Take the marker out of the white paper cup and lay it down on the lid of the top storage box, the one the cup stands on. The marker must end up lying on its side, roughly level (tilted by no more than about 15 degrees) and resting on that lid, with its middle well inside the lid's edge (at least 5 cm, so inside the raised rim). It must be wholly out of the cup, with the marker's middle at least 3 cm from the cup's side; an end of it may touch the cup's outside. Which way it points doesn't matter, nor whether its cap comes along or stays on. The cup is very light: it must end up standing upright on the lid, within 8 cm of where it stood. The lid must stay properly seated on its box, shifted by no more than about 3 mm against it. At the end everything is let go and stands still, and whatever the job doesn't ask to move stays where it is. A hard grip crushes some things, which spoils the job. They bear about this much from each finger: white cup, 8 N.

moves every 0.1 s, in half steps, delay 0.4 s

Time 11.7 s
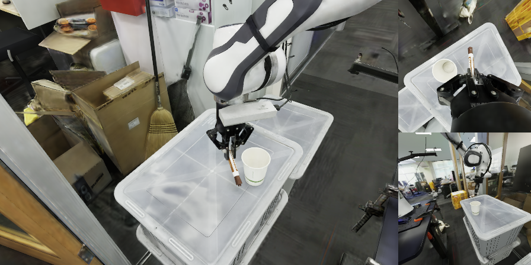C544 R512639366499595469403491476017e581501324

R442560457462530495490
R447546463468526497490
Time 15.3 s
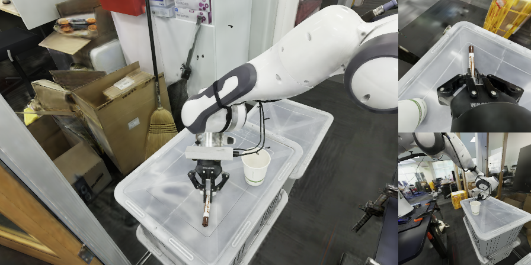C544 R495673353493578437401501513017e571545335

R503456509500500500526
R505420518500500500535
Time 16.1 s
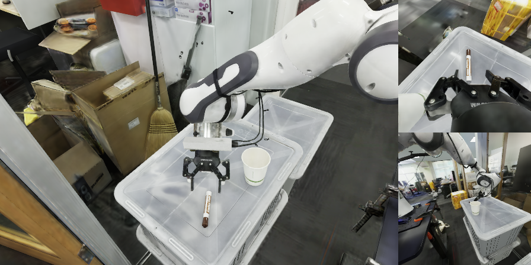C544 R493662357491577437401499512089e573539336

R522500489501502491500
R518506491503502492500
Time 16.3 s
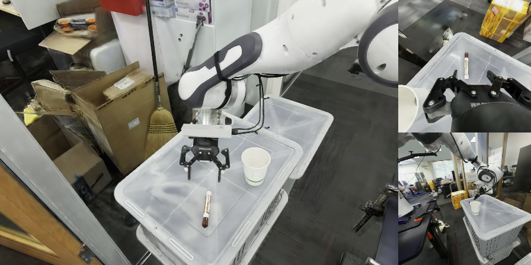C544 R493652360490577437401497512089e574533336

R515504496502502494500
R512500501503500495500
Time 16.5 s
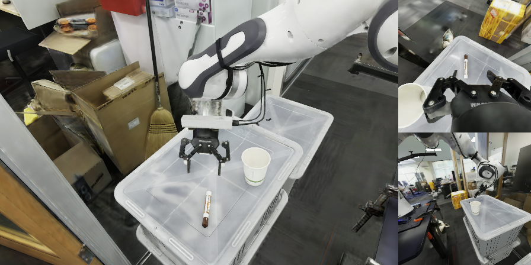C544 R493649360490577437401498512089e575530336

R507496505
R504496505
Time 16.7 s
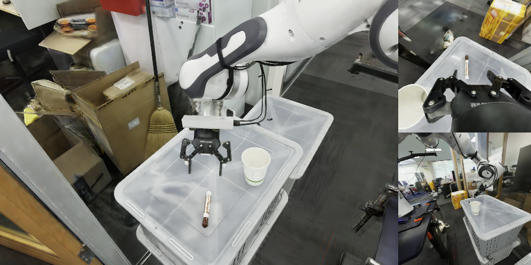C544 R494650359491577436401499512089e575530336

R502498504
hold
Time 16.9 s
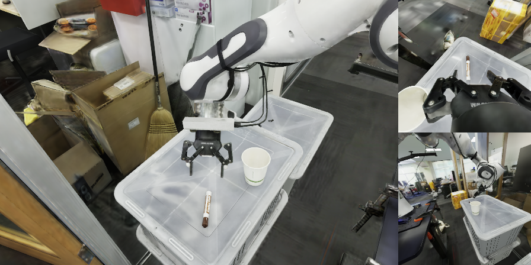C544 R495650358492576436401500513089e575530336

R502506501
R502506501
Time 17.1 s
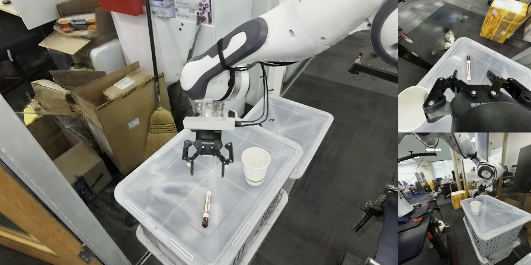C544 R496650358492577436401500513089e575529336

R499506502
R499504502
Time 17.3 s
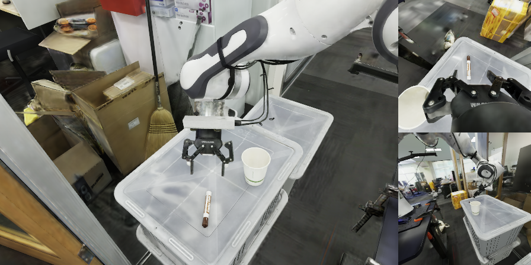C544 R496649359492577437401501513089e575528335

hold
hold
